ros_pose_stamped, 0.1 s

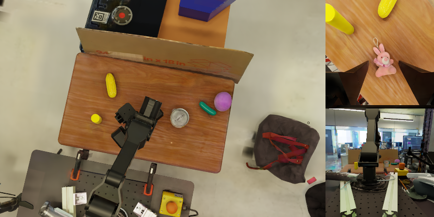R 425 -21 39, 19 24 -95, 80 -61 0, 72. Camera 321 -144 1379, 13 3 -99, 23 -97 0
pose: {position: {x: 0.4247, y: -0.0215, z: 0.0388}, orientation: {x: -0.885, y: -0.439, z: -0.139, w: 0.067}}
gripper: {position: 0.0719}

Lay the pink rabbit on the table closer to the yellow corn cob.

pose: {position: {x: 0.4258, y: -0.0196, z: 0.0285}, orientation: {x: -0.885, y: -0.439, z: -0.139, w: 0.068}}
gripper: {position: 0.0718}
